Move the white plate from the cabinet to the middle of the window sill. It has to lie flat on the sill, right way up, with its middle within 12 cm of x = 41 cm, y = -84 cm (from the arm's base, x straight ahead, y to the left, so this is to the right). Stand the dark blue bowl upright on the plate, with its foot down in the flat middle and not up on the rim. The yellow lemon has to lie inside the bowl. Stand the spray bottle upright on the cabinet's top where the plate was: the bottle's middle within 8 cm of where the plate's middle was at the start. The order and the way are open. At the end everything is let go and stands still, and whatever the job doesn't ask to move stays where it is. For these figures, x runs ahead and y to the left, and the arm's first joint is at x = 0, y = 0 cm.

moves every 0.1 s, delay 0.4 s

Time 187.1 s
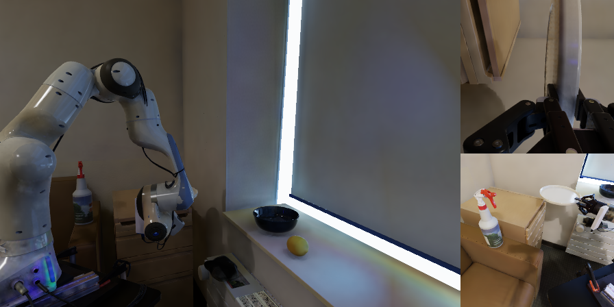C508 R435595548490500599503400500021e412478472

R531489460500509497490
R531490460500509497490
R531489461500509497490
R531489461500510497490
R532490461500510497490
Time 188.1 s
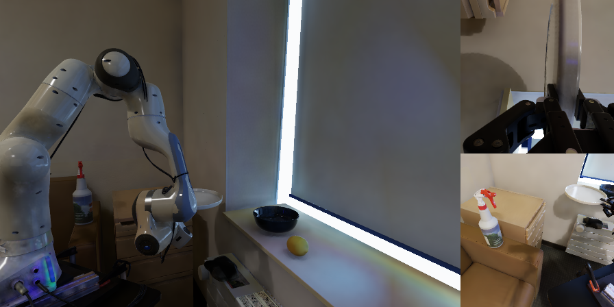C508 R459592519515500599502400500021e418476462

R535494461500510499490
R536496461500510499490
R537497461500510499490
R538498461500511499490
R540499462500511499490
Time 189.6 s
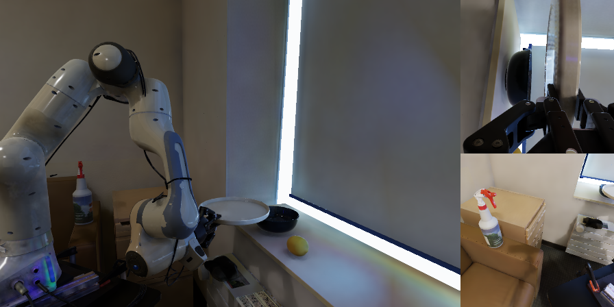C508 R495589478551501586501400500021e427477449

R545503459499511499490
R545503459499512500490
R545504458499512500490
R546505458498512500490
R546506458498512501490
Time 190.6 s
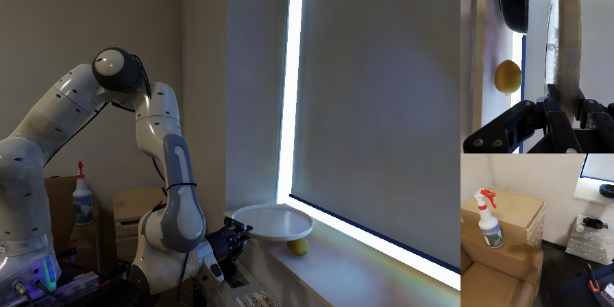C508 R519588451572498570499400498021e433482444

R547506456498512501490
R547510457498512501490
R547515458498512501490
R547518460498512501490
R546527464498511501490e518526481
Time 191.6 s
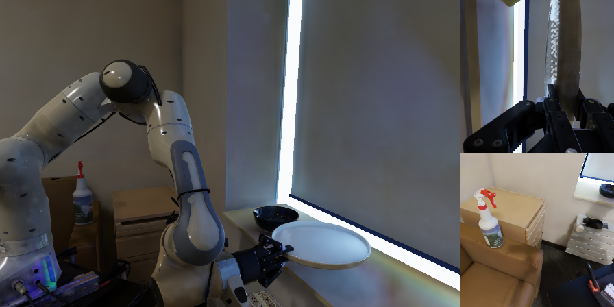C508 R544592425587499550500400499021e440491439

R524526490498505500490e509519476
R522524490498505500490
R520520489497504500490
R518518491497504500490
R517517493496503500490e504510479
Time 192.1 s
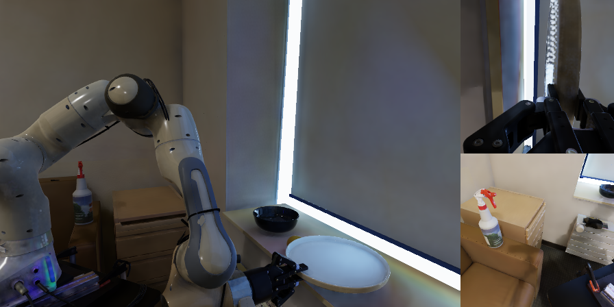C508 R552601419589499545500400498021e444499434

R516517494496503500490e503509478
R515516494497503500490
R514515492497503500490
R513513494496503501490
R511511496496502501490e501505487
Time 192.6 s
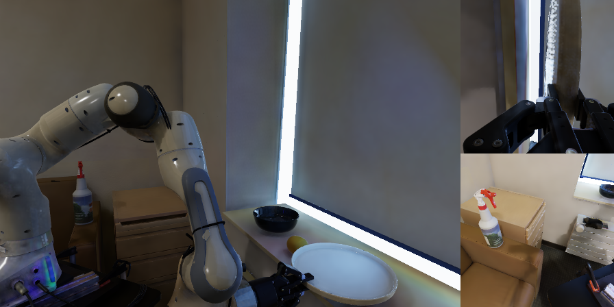C508 R555606418590499543500400497021e446503429

R510509498496502501490e501504488
R510508498497502500490
R509507497497502500490
R508507497496502501490
R507506497497501501490
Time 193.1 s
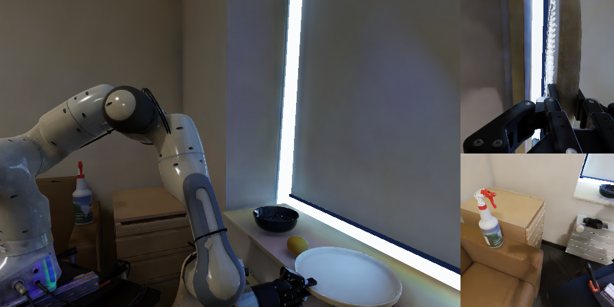C508 R556609417591499542500400497021e447505425

R505504498
R503503499
R501502500
R499502501
R499501502
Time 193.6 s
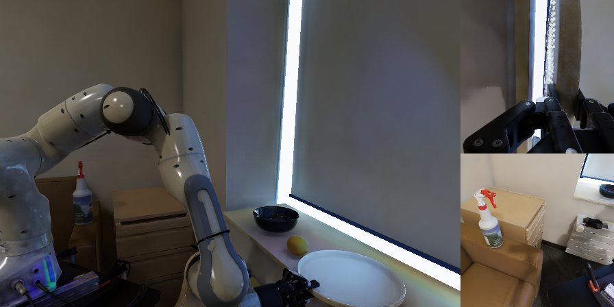C508 R558610416591500541500400499021e447505423

R499500501
hold
hold
hold
R499507500
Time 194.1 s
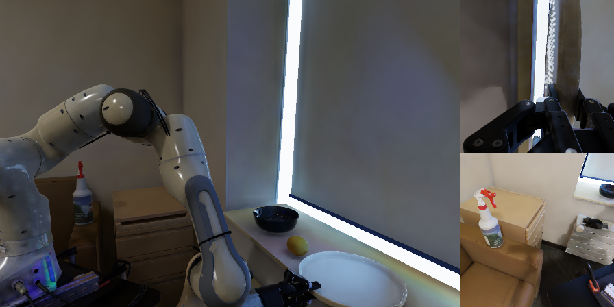C508 R559611416591500540500400500021e447506422

R499514500
R499519500
R500520500
R501514500e503512489
R502507499e501508489
R502502498501501498527
R501501497500501499527
R501501498500500499527
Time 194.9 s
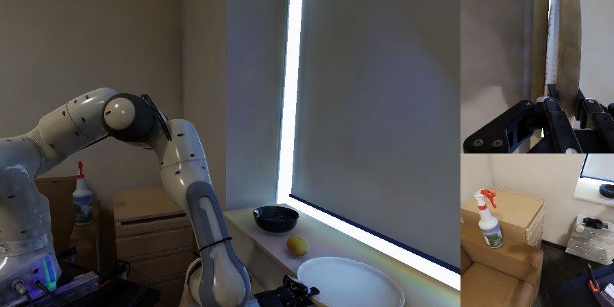C508 R558616416591502541502400500021e448508422

R498504500500500500518e500501493
R483508497499500504509e497491493
R470510492497500507500
R461507487496500511500
R456501486495501514500
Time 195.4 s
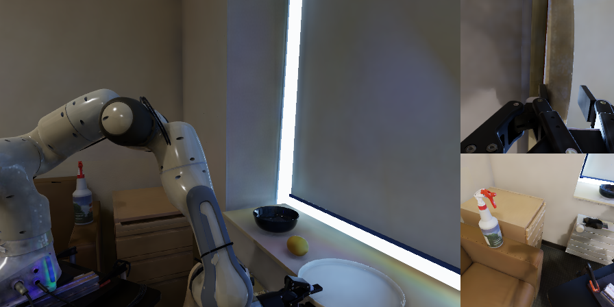C508 R560614415591498540498400499048e448509419

R467490493493501518500
R479480501491501522500
R498480511493501519500
R511482517496500514500
R518491519498501510500
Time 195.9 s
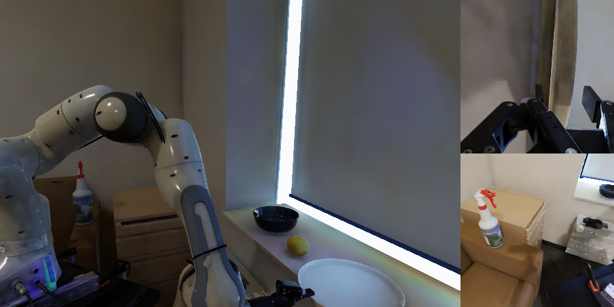C508 R552617411591507541506400503048e446505418

R522502516499501508500
R527506513500501506500
R531507511501502505500
R529508509501502504500
R526511508501502504500
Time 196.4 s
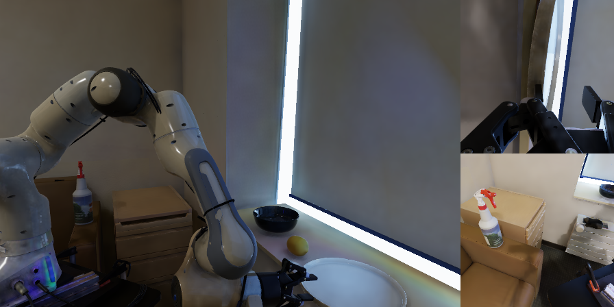C508 R556609416589520540518402510048e443494422

R518513504501502504500
R511514502501503504500
R500506498501503505500
R491497495500503506500
R487481496498501510500
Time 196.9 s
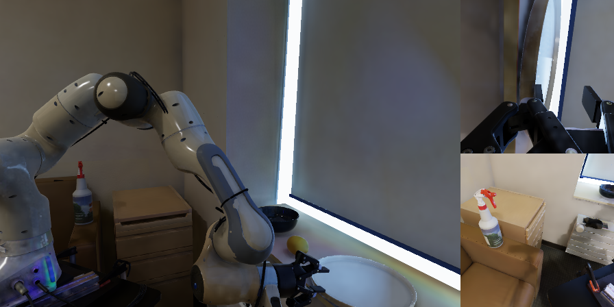C508 R565607421589521541518402511048e444496425

R483465497496500514500
R478445500494499519500
R474431502492498522500
R475446503495500518500
R477467503497502513500e473464518
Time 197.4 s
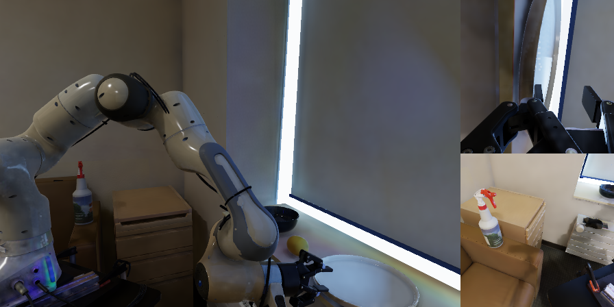C508 R566605420587525542521403513048e442493426

R478492501500503508500e485481514
R479511499500502507500
R483515498500502506500
R487511498501502505500
R492505499501502504500
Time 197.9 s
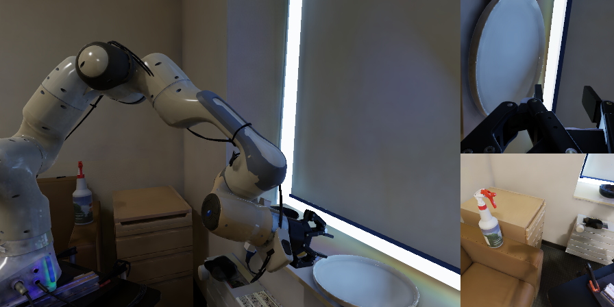C508 R565584421582539542533408521048e433479429

R496501500
R499498501
R500498500
R500498500
R500498499
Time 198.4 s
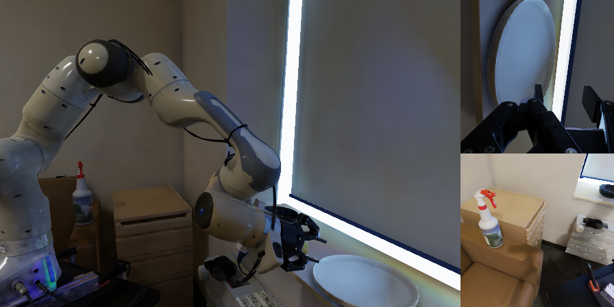C508 R560588420580543541538410520048e432478431

R500498499
hold
hold
hold
hold
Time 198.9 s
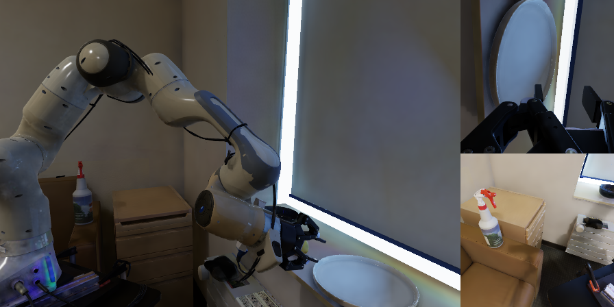C508 R560587421580544541539410520048e432478431

hold
R500500503e500500500
R500501510500497502500e500500501
R499502521501495504500e500500504
R498503534501492506500e500500508
R498504547501490508500e500501512
R497505557501488511500e500502515
R496506564500486513500e500503517
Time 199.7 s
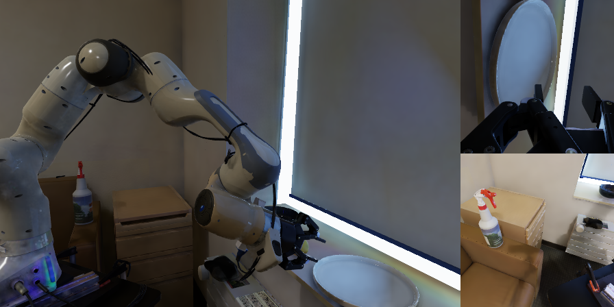C508 R559588422579545542540411521048e432478432

R495507568499486515500e501504519
R494508570497486516500e501505521
R492509571495486517500e500506523
R490509571492486517500e500506524
R489509569490487516500e499507525
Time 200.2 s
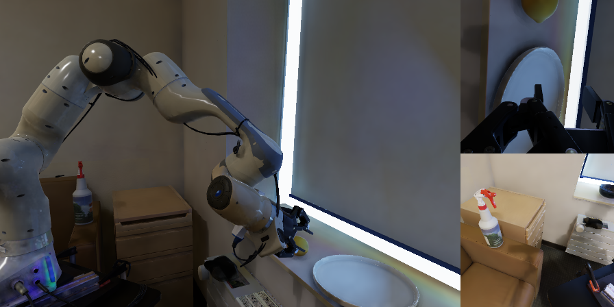C508 R555589442563555555549417528048e430477437

R488508567488488515500e499507525
R488507564487489514500e498507525
R488506561485491513500e498508525
R490505558484492511500e497508524
R491504555484493508500e497508524
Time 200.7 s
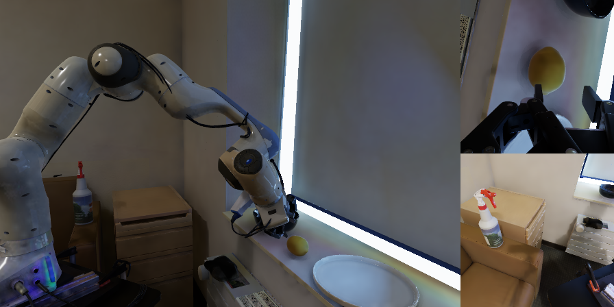C508 R548592468537573558558434547048e428477445

R493503551484494505500e497508523
R494503547485496503500e497509521
R496502543486497502500e498509520
R497502539488497501500e499509518
R499502534489498500500e499509516
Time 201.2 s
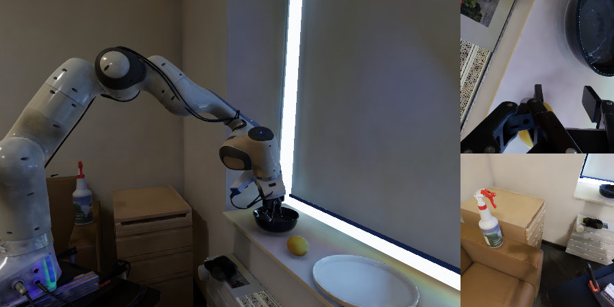C508 R541591488521587546559452565048e425477453

R500503528491499500500e501509513
R502504522493499499500e502509511
R503506515496500500500e503509508
R504508509e505509506
R505509505
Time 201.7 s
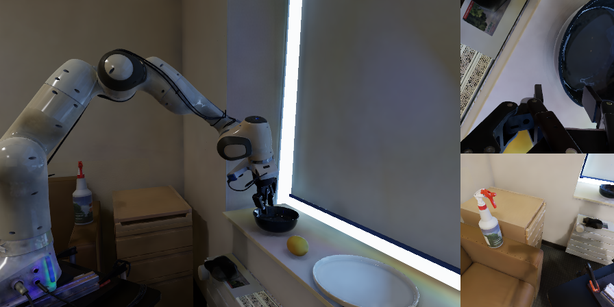C508 R537589503518594531556465575048e422477459

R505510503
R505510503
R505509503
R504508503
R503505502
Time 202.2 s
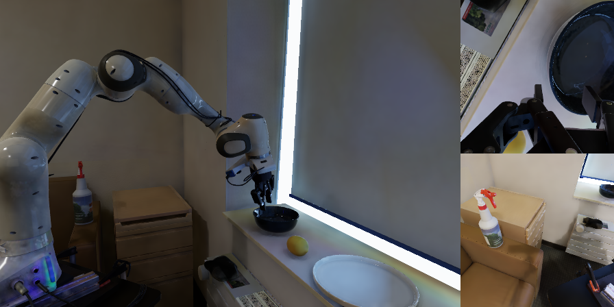C508 R537588507519595527555467577048e421477461

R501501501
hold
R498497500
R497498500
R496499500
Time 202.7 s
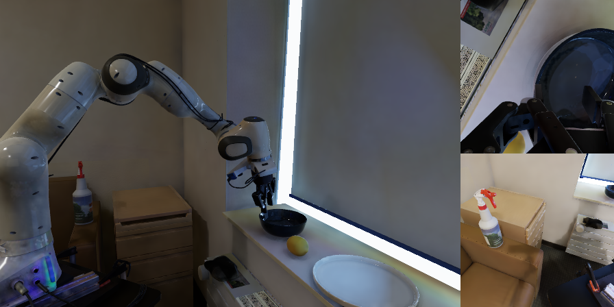C508 R538591508519595526555468577048e423480462

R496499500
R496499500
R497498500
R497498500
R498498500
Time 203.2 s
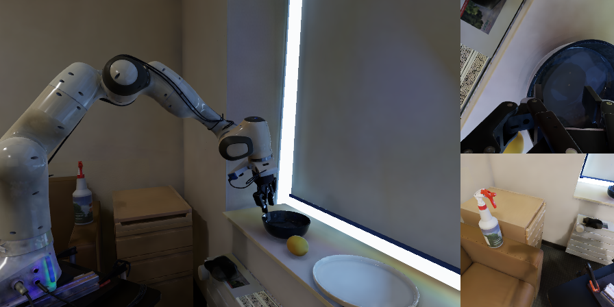C508 R539591508519595526555468577048e423480462

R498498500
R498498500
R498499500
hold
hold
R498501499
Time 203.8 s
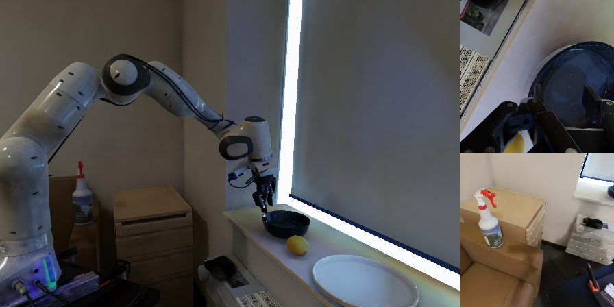C508 R538590508518595526556468577048e423480462

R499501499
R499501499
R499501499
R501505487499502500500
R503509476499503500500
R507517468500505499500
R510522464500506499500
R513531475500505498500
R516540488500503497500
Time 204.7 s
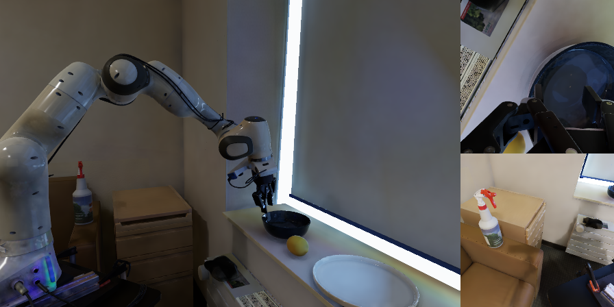C508 R538591507518595526556469577048e423480461

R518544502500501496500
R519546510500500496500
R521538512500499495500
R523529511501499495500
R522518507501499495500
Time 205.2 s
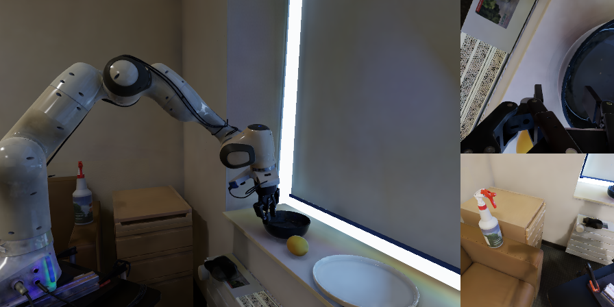C508 R538599496516596524562471573048e426482459

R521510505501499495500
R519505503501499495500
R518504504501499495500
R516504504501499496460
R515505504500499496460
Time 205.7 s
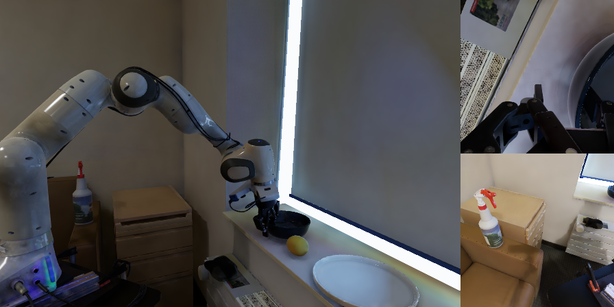C508 R539610498516596524562471573048e430488461

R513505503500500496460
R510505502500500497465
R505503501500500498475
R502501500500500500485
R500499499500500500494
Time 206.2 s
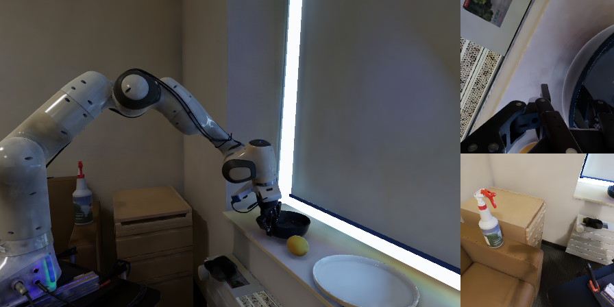C508 R542610499518595524561469573030e431490461

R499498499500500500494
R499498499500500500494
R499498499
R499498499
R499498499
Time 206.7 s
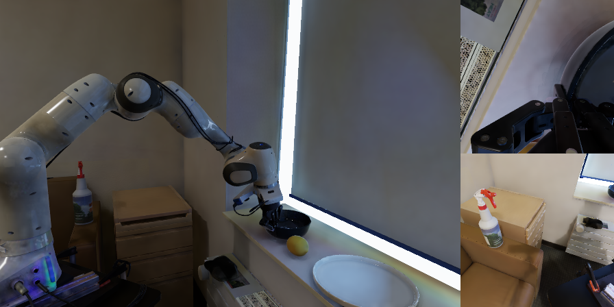C508 R544612499520595525560468573006e431491462

R499498499
R499489499
R499479499
R499465499
R499450500
R497433501
R494422502
R492436501
R490456500499502503494
R489476498499502503494
R488490497498502503494
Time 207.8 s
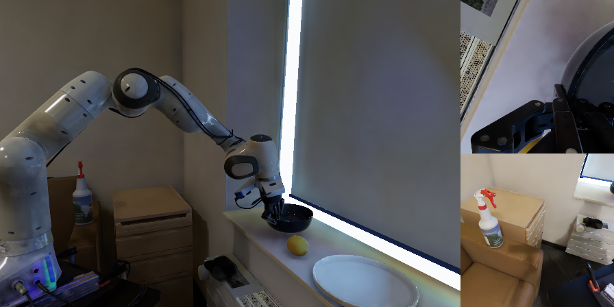C508 R546603499522594525559467573006e430488461

R489493497498502503494
R490492497498502502494
R492490499
R494489499
R495491499
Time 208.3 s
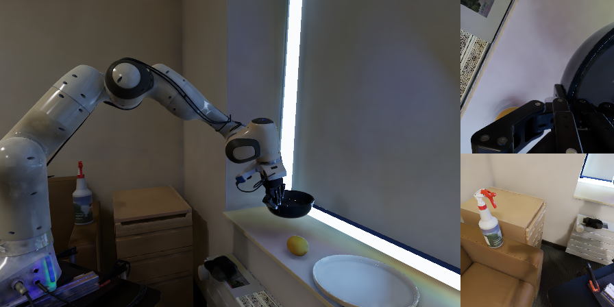C508 R546592500521594526559467574006e426482460

R497495499
hold
R500502499
R501503500
R502503501
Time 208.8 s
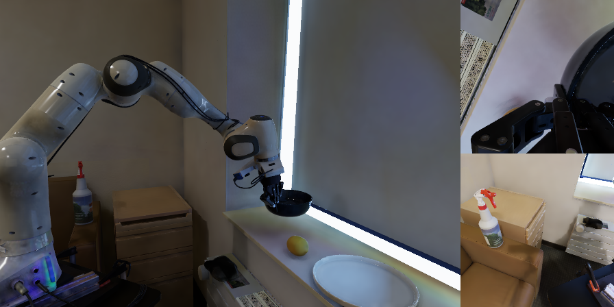C508 R544589499520595524561468573006e425481460

R503501501
R503501502
R503501502
R509501490500502499494
R514501478500505499494
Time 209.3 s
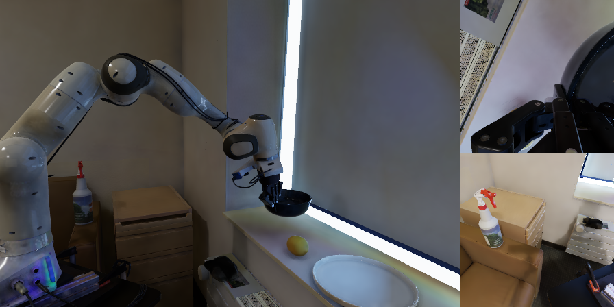C508 R543589499520595524561469573006e424480459

R519501465500508499494
R523502457501511500494
R524502455501512500494
R524503456501512500494
R525503459501512500494
R525503462502512500494
R527503463502511499494
R528503463502511499494
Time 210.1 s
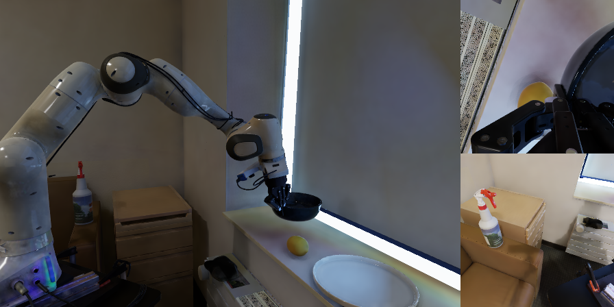C508 R549588483523595520569470566006e426480456

R529503462502511500494
R529503462502512500494
R529503462502512500494
R530503462502512500494
R530503462502511500494
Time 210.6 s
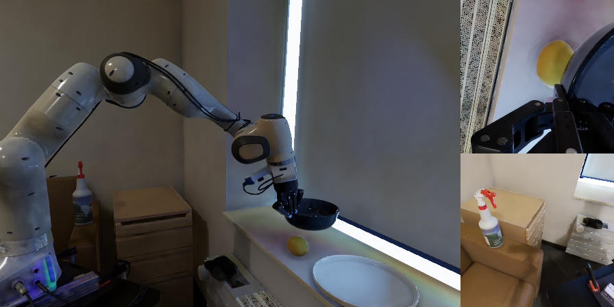C508 R554588469525595517576470557006e429481453

R530503462502511500494
R530503461502511499494
R530503461502511499494
R530505462502511499494
R530507462502511500494
